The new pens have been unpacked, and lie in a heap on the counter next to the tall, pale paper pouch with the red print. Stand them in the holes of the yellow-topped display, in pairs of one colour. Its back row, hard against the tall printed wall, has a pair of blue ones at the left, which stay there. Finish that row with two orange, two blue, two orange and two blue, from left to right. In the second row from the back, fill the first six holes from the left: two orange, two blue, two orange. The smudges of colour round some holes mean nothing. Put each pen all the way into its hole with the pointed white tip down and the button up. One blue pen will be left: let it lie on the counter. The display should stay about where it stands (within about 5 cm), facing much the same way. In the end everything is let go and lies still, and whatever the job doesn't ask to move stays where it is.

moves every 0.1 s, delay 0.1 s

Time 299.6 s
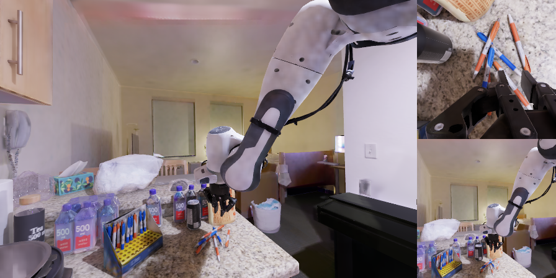C500 R512573403502590544586520453024e569447302

R516519495514488485500
R510525496514489486500
R503528497514491488500
R497526498512493491500
R493523499510495493500
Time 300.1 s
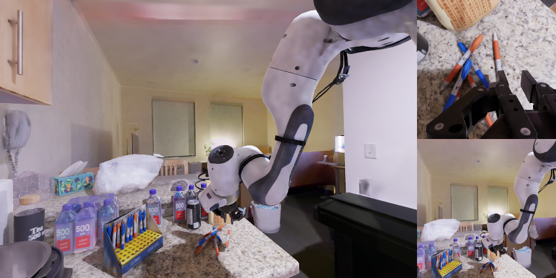C500 R521581402513579560595507470024e566448305

R489518501509496495500
R487514501508496497500
R486511501507497498500
R487509500506497499500
R487508499505497500500
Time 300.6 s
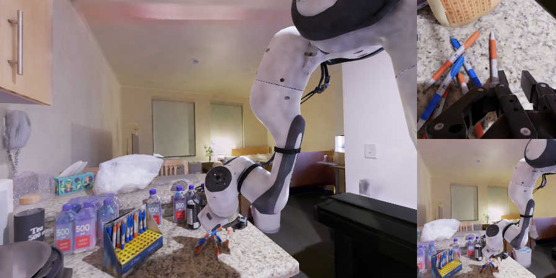C500 R522588403517572567597500475024e560451309

R487509499505497500500
R488509498505498500500
R488506498504498501500
R487504497503499502500
R488501497503499502500
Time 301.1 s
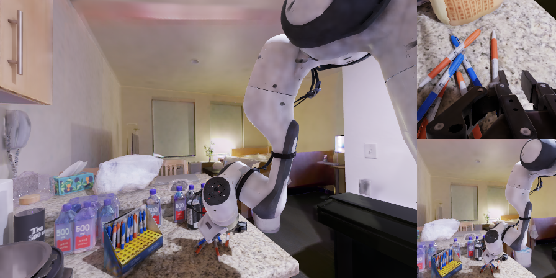C500 R522591403519569570597497477024e557452311

R488499497502499503500
R488499497502499503500
R489499497502499503500
R490500497501499503500
R494500498
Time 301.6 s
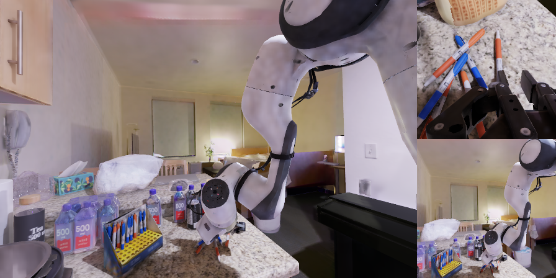C500 R520591403517568571598498478024e556453311

R498500499
hold
hold
hold
R501510503495500501500
R501517506492501502500
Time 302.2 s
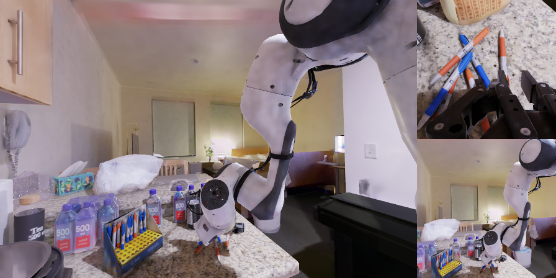C500 R519591403516568572598500478024e555453311

R501518506491500502500
R502520507492500501500
R501520506493500501500
R500516504494500501500
R500515503495500500500
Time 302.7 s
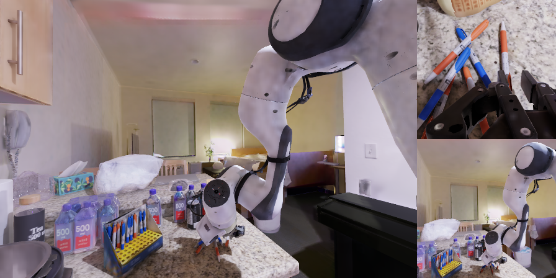C500 R519597405515572568597501477024e553455315

R500513503496500500500
R500510502497500501500
R500510502497500501500
R500509502497500501500
R500509502497500501500
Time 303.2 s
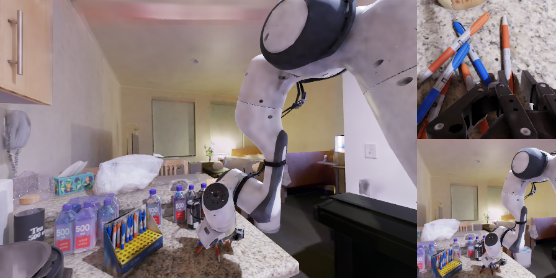C500 R519600405516573566597499477024e551457318

R500508501
R500508501
R500507501
R500505500
R499504500
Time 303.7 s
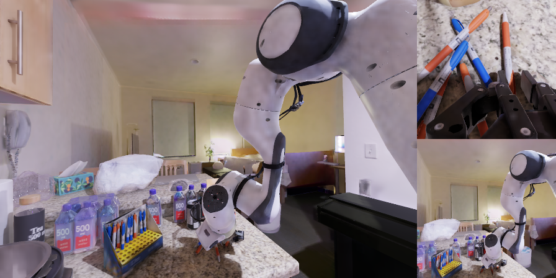C500 R519602406516574566597499477024e550458319

R499504500
R499503499
R499503499
R499503499
R499503499
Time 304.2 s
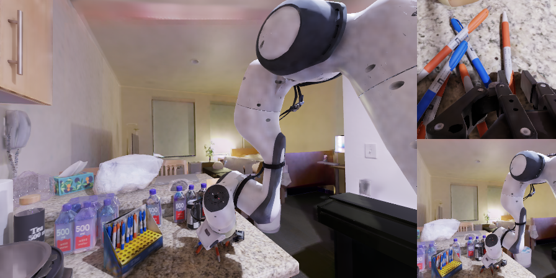C500 R520602406516574565597499477024e550458319

R499503499
R499503499
R499502498
R499503498
R499503498
R499503498
R499503498500500500477
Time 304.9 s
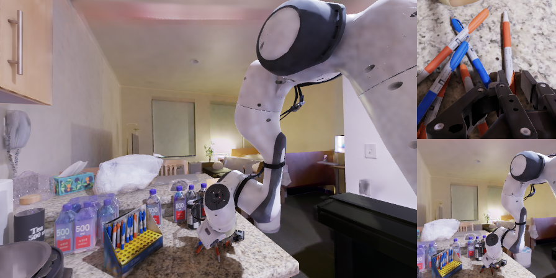C500 R519602406515575565597500477024e550458320

R499504498500500500477
R500502498500500500480
R501498497500500500489
R501493497500500500489
R501489497500500500489
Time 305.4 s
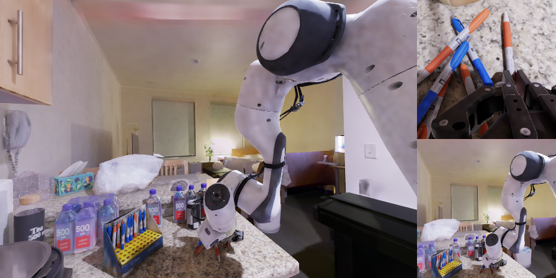C500 R519602406515575565597500477012e551458319

R501478496
R500468495
R498452490500502503490
R497439483500504505490
R493431468499509511490
R489427455498512515490
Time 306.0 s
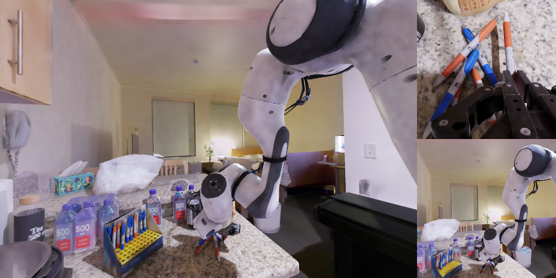C500 R516594406513576564597504475012e555455315

R487428445497514518490
R495446454498510513490
R496450451498511513490
R495452448496514514490
R490449443495517516490
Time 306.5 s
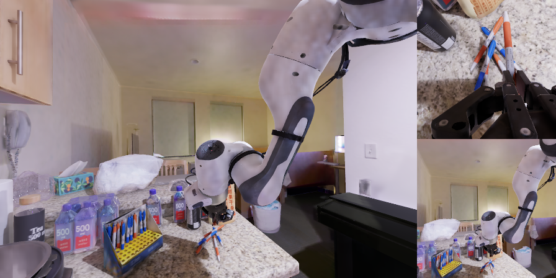C500 R507574393505580560589523462012e569447299

R496459455497513511490
R505472468499507505490
R514486480499504501490
R516495487498503499490
R514498489498503499490
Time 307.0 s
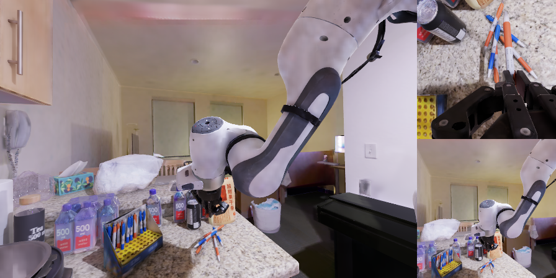C500 R502563382501582557581533452012e579445289

R513497491498503499490
R510496492
R506495494
R503496496
R501498498
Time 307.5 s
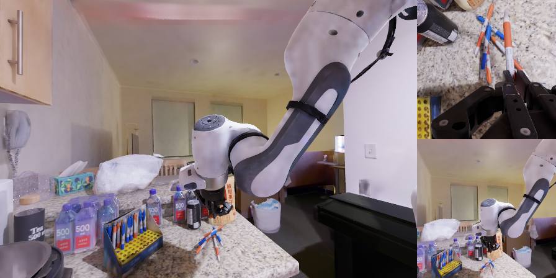C500 R505563380503583556580531449012e581445287

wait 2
R499502502
R499501502
R498501502
R498501502
R498501502
R498501502
R498501502
R487499501497503504490
R477496500493506508490
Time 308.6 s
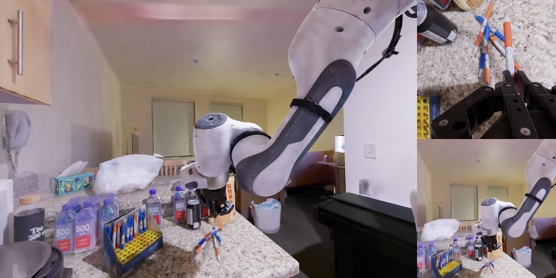C500 R505563379503583556580531449012e583445286

R464492501489509512490
R456490502486510515490
R452490505485512516490
R451491507485512516490
R452492509485513516490
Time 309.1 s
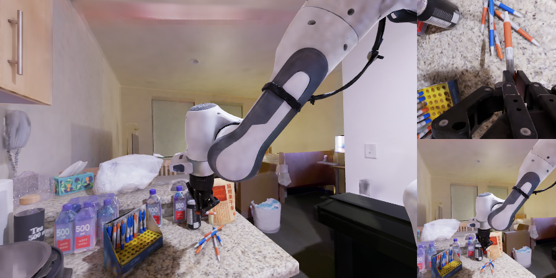C500 R493559377495591541567533433012e580445289

R453493510485514516490
R455493512486514516490
R457493513487515516490
R460494514488515517490
R461494515488515518490
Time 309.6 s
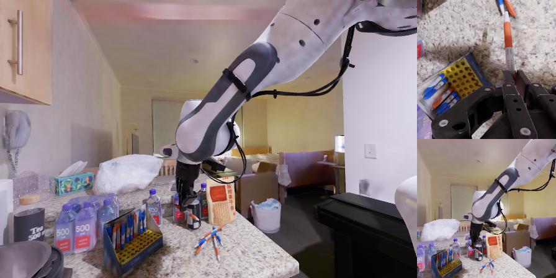C500 R477556378481596522546529416012e572446294

R464495516490515519490
R466495517491515519490
R469496517491515519490
R471496517492515520490
R473497518492515520490
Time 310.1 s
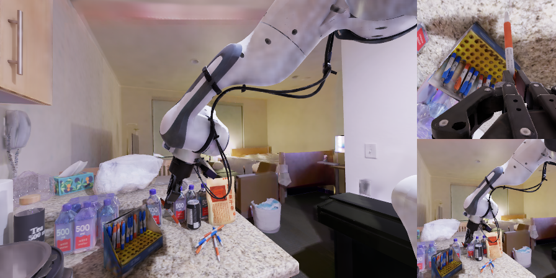C500 R464555379460591511522521405012e565447298

R475499519492515520490
R475501520492514520490
R475502521492514520490
R472506523493514520490
R470509525494514520490
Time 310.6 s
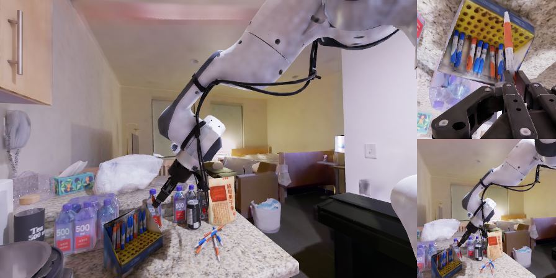C500 R453554381437577507500509400012e559449300

R470512527496511517490
R473514527498509514490
R477514527500507511490
R485510523501505507490
R489509520501503504490
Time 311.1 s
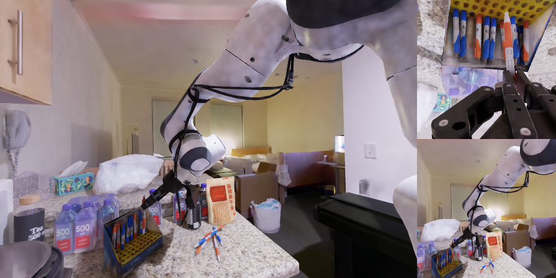C500 R442558386423563512486501401012e550453304

R491508518
R493508516
R495508515
R496508515
R497508515
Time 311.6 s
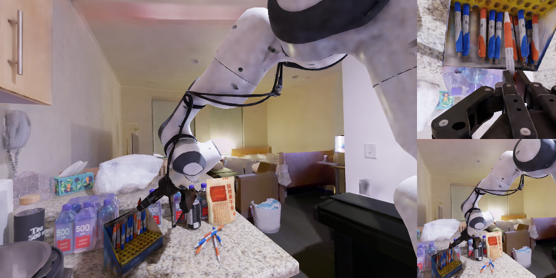C500 R437560388421560513485501401012e545456307

R498508514
R499508513
R499508513
R501506512
R503505511
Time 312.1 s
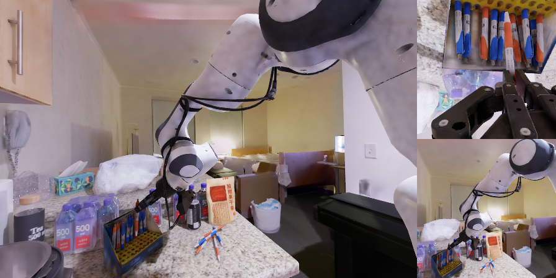C500 R435562390421560513485502401012e543457308

R505503511
R505503510
R506502510
R506503510
R505503509
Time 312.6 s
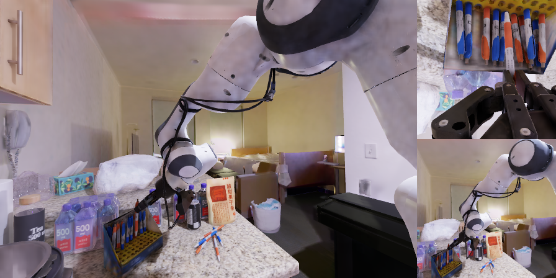C500 R435562391421560513485502401012e542458309

R503502506
R501501502
hold
R499500498
hold
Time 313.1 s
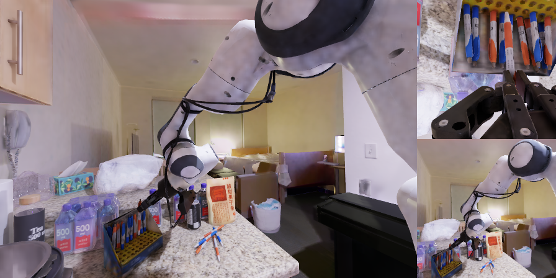C500 R436563393421560514484502401012e542458310

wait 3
R497502500
R494504500501499500490
R492505500
R492507500
R493509500
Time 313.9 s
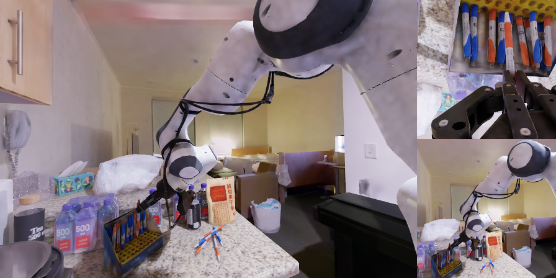C500 R434563392421560513485502401012e542459310

R493509501
R494509501
R495506501
R496503500
R497501500
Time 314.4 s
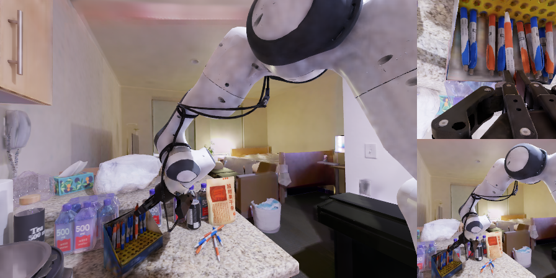C500 R433567392422561513486503401012e540460311

R497499500
R497499500
R498499500
R498500499
hold
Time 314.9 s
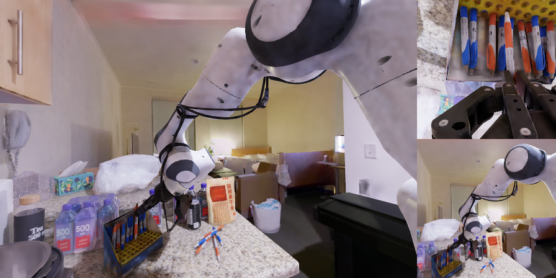C500 R433566393421560513485503401012e539460311

hold
hold
R498500499
hold
hold
hold
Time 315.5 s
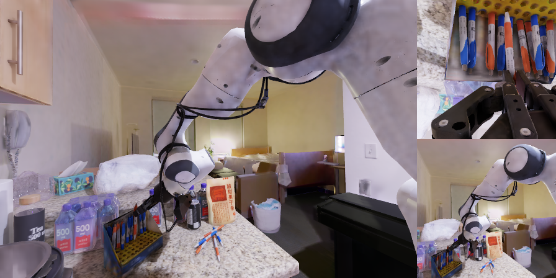C500 R432567392421560513485502401012e539461311

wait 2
R501502501
R501503502
R501504502
R501504502
R501504502
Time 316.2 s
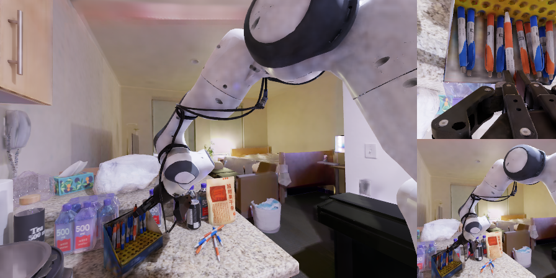C500 R432567392421560513485502401012e539461311

R501505502
R501505502
R501505502
R501504502
R500502502
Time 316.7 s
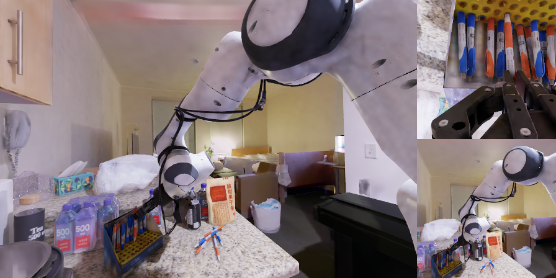C500 R432569392421560513485502401012e538462312

hold
hold
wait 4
R501504501
R500508501
R500508500
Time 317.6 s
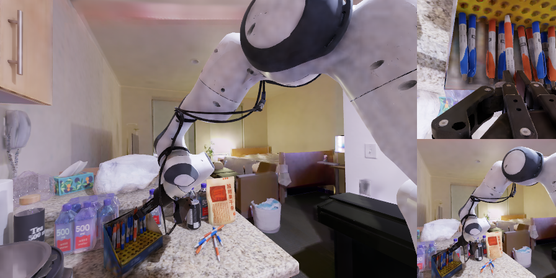C500 R432570392421560514485503401012e537462312

R500509500
R500509501
R500508501
R500509501
R500509501
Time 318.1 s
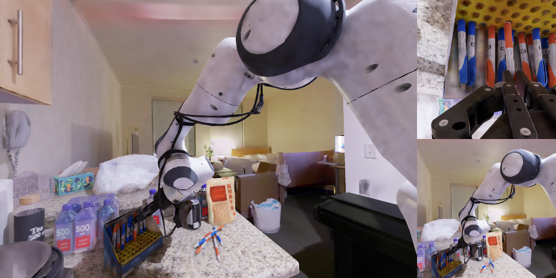C500 R432573392421560514485503401012e536463313

R500507501
R500504501
R500502501
hold
hold
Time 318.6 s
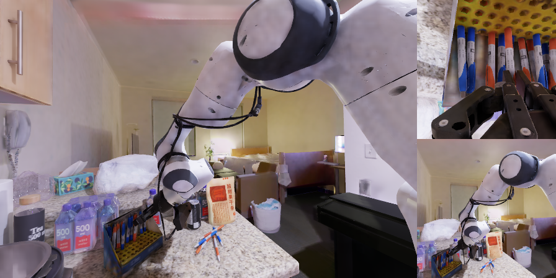C500 R432575393421560514485503401012e535464313

hold
hold
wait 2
R500500500500500501514
R500500500500500501505
R500500500500500500505
